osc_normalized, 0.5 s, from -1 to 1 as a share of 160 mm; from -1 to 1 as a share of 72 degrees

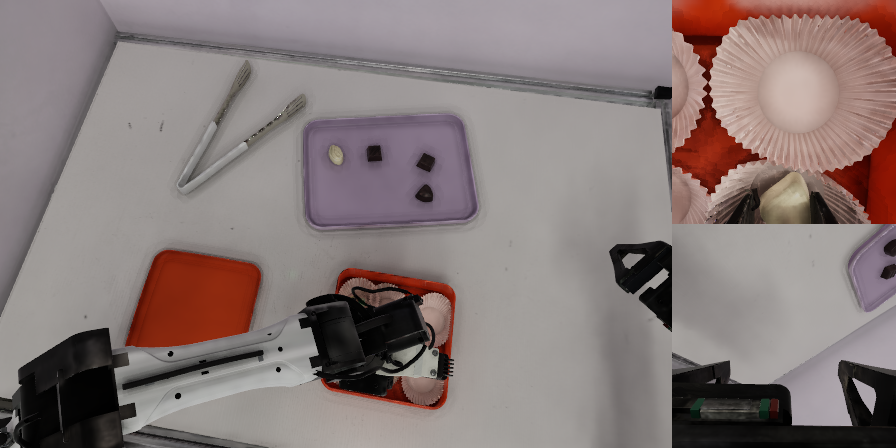R 345 -376 175, 65 13 -75, 33 84 43, 90. L 199 -65 23, -1 -31 -95, -100 3 0, 28. Camera 131 -14 758, 36 7 -93, 15 -99 -1

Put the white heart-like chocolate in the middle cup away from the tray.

[0.000, 0.000, 0.000, 0.000, 0.000, 0.000, -1.00, 0.003, 0.001, 0.013, -0.002, 0.001, 0.000, 0.06]
